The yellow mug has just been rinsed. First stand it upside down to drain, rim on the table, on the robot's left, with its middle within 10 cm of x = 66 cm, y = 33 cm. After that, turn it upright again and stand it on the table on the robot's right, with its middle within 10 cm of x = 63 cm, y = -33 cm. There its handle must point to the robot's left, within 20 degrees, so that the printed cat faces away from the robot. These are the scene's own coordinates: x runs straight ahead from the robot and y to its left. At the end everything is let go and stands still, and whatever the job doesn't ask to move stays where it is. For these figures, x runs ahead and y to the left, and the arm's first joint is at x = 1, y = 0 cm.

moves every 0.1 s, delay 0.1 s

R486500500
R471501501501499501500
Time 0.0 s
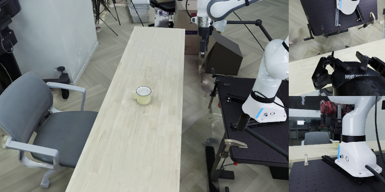C541 R582670524511598486464491407088e670563476

R457502501
R447505501501498501500
R446506501
R444509502501499500494
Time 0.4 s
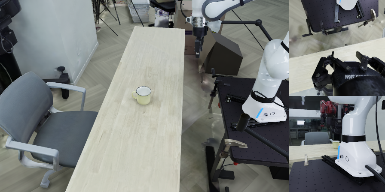C541 R573670524510599487467491406088e664562478

R443510503501499501494
R443511504501499501495
R443512503
R443513503501499501500
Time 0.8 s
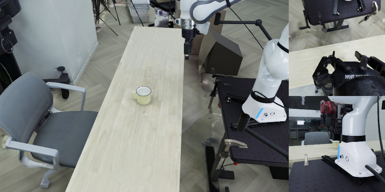C541 R558673524510599488469492405082e651561482

R443514503
R443516503501499502495
R443517503501499502495
R444518503
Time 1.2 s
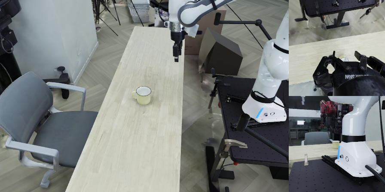C541 R544676525509599490471493405079e637563484

R444520502501499502500
R444521502501498502500
R445522502
R445523502501498502495
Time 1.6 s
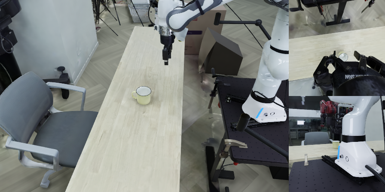C541 R530682525509599491473494404077e625566486

R446524503501498502495
R446525503501498502500
R447527502501498503500
R447528502500498503500
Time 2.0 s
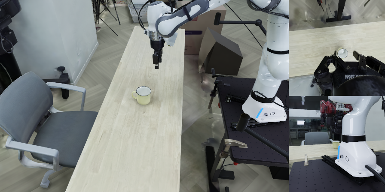C541 R517688526508599493475495403072e612572488

R448528502500497503500
R448529502501497503494
R449531503501497503494
R449532502501497503500
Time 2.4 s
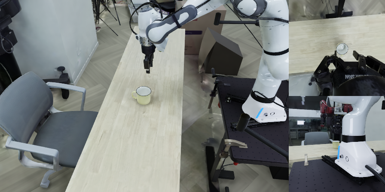C541 R505696526507600495477496403068e602580489

R451534502501497503500
R452535502501497503500
R453536502500497503500
R454538502501496503493
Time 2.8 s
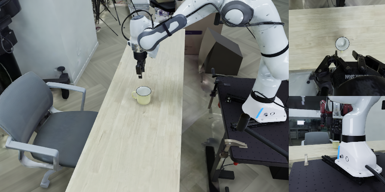C541 R493706526506600497480498402066e592590491

R456540502501496503493
R460537502501496504495
R466535502501496504500
R472530502501496503500
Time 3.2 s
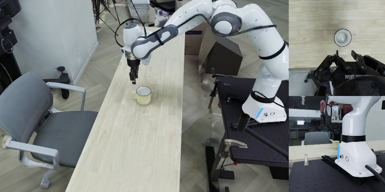C541 R483717526504600498483499401058e584601492

R476525501500497503500
R480521501500497503500
R484513501500498503500
R487511501500498503495
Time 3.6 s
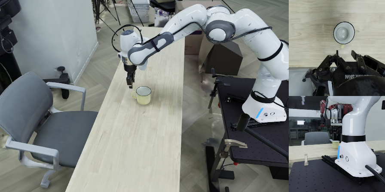C541 R479724527503600499485500401058e580608492

R490510501500498503495
R491510501500498503495
R492511500500498502500
R492511500500498502500
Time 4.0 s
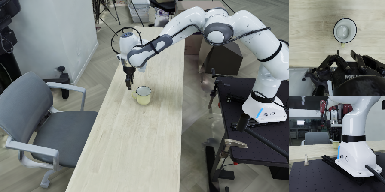C541 R477727527502600500486500401053e579611493

R492511500500497502500
R492509500500497502500
R493507500500498502500
R494504500
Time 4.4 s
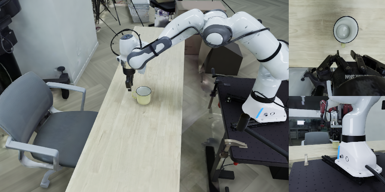C541 R477730527502600500487500401053e578613493

R494502501
R495501500
R495501500
R496501500
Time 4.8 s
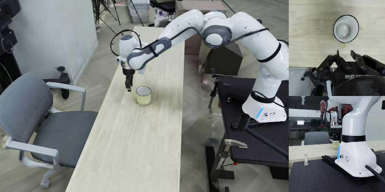C541 R476730527501600500488500401053e578614493

R498501500
hold
hold
hold
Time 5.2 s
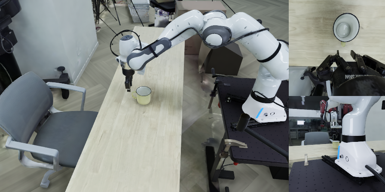C541 R475731527501600500489500401053e578614493

hold
hold
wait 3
R502511500499501496500
R505523501499502491500
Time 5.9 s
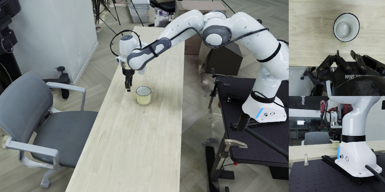C541 R475731527500600500488500401053e578615493

R509534501498503486500
R510541502498504483500
R507537501499502485492
R504531499500499487492
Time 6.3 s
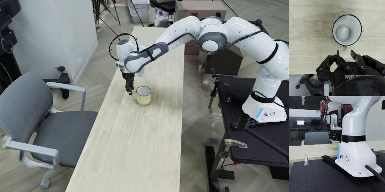C541 R478739526512599497488498401052e575624494

R501521495502492490487
R499511491502486492493
R499503487503479493487
R501499484503475493492
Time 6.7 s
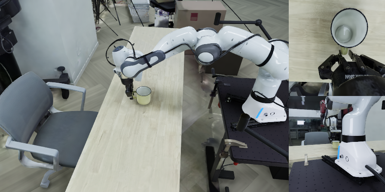C541 R479747524519598496495497400037e573637495

R504497482504473493491
R506497481504473492500
R509496482505473490500
R512496483506473489500
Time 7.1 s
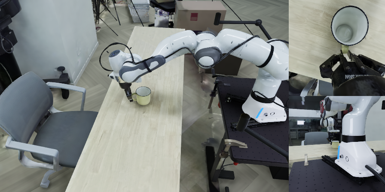C541 R478747519523597503521498402027e572640491

R513496485507474488500
R514497486508474487500
R516496488510475486500
R516496490511475486500
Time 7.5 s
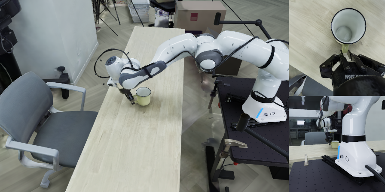C541 R480747513529595513546498411027e571641486

R516495492513476485500
R516494494515477485500
R516493497517478484500
R516493498518479485500
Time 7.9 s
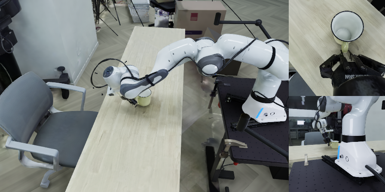C541 R484748508535589529566498425027e571642479

R515492500520480485500
R515491501521481485500
R514490503522482485500
R512489503522484487500
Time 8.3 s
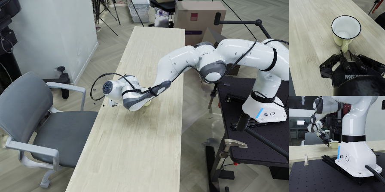C541 R488748506539578548579498439027e571646471

R508489505518488491500
R507488505517490492500
R507486506518490492500
R507485507518491492500
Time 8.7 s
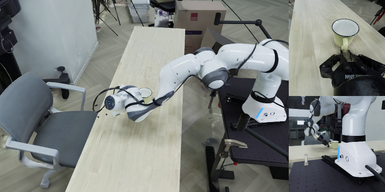C541 R490749505538567563587498450027e572649465

R507486505518491493500
R506486504516492494500
R505486503514492495500
R504485504511495497500
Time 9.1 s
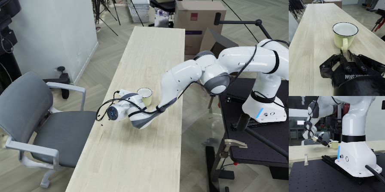C541 R492749505536557574591498458027e573652461

R503484505509497498500
R502484506507498499500
R502484506507499499500
R502485506506499499473
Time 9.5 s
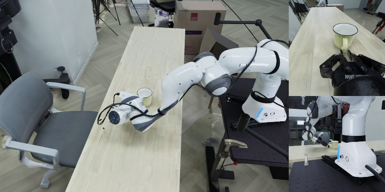C541 R492749505534554577592498461027e573653460

R502486503505500499473
R503490500504500500477
R502492500502501500483
R502492500502501500483
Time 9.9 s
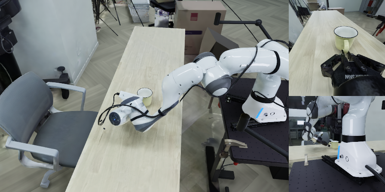C541 R492747506534551579592499462017e573652459

R501493500501501501483
R500495501
R500498500
hold
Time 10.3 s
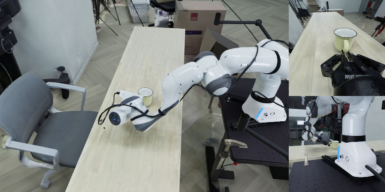C541 R493745506534550580592499461017e573651458

hold
R499502500
R499502500
R499502500
R499502500
R499502500
R499502500
R499502500
R498502500
R498502500
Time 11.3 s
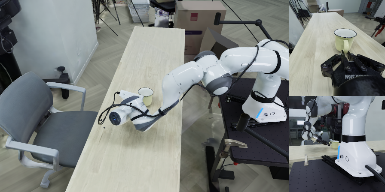C541 R493744506534549580592500461017e573650458

R498503500
R498503500
R498503500
R498502500
R498502500
R499502500
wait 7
R500490499498500500490
R500478497497500501490
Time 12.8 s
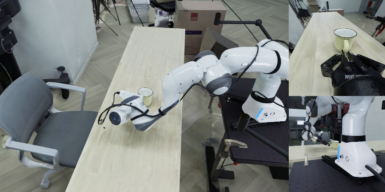C541 R493745506534550580592500461017e573649458

R500468493491500503490
R502460489485501504490
R506456482479501505490
R510455477475502505490
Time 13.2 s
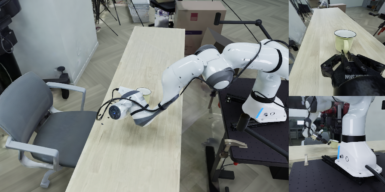C541 R489740505529558576593502463017e573639458

R514459471473501505490
R516463468472501505490
R516468464472500505490
R515471461472500505490
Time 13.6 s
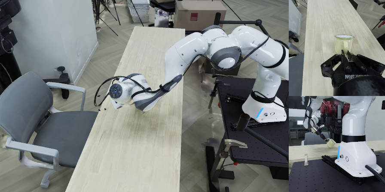C541 R487730497523577559593501463017e576618462

R513474459472499505490
R511475458473499506490
R509477456473499506490
R508479455473499506490
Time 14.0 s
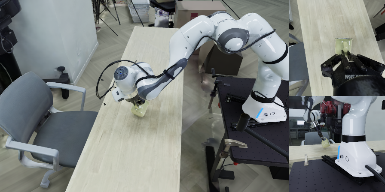C541 R487725485516592537593499464017e581604468

R506481453473499506490
R505482453473498507490
R505485468480499505490
R504486468480499505490
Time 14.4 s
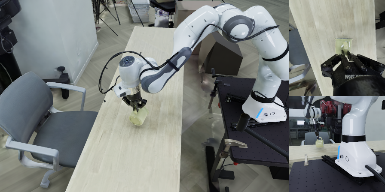C541 R487722470508599512594497465017e585597473

R502487464479499505490
R501489470483499504490
R500489467482498505490
R499489463480498506490
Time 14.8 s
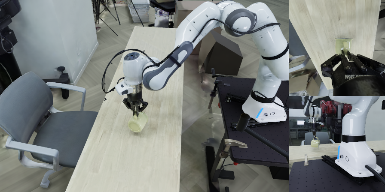C541 R487721460503600495594496466017e587594476

R499489469482499505490
R498489467481499506490
R497489464479499507490
R497489470483499506490
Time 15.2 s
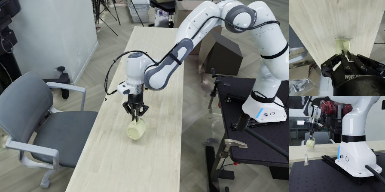C541 R487720449497597477595495468017e587593480

R497490467481499506490
R495492463479499507490
R494494470482499506490
R492496467480499507490
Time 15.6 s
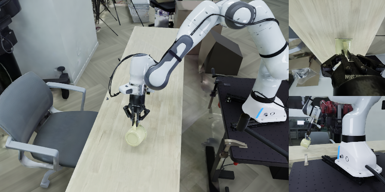C541 R487718438492591460595496470017e588593484

R490497464478500507490
R489497457474500509490
R488497455472500509490
R487497456472500510490
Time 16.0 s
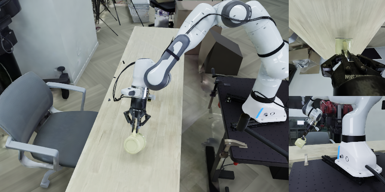C541 R487718426487581443596496472017e586598491

R486497458471500510490
R484497462471500510490
R484497464470501510490
R481496469470502510490
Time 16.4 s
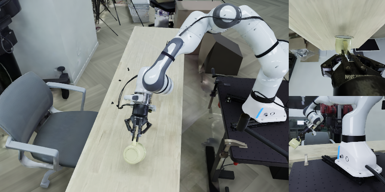C541 R487718413482564425597497475017e583609502

R479495473471502509490
R479496477473503508490
R479496480475503508490
R481496482478503507490
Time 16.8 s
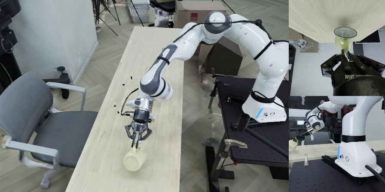C541 R486719405479545413597499476017e581625511

R482496485480502506490
R485501494485502504490
R488506502488501503490
R492508511491501502490
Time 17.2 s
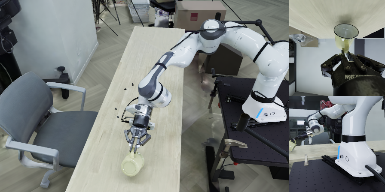C541 R484721401476533409597501475017e581637514

R495508516492500501490
R498511522494500501490
R500515526495500501490
R502518529496500501490
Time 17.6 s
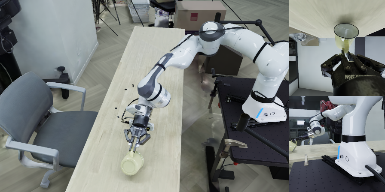C541 R484722404475529408597500474017e582640516

R505522531497499501490e506505509
R508527531e505504508
R509531532
R510536531505499498490
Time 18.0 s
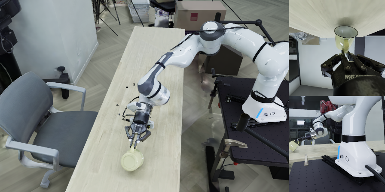C541 R484723410475526407597500474017e584641520

R511540530510500497490
R512544527514499496490
R513542523516498496490
R511536517514498496490
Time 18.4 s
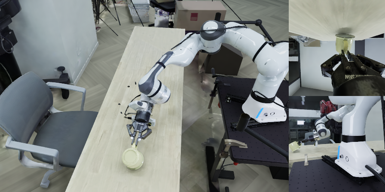C541 R486730418474531409596500473017e585640521

R509531513513498496490
R507526511512499496490
R506524511511499496490
R506522510509499496490
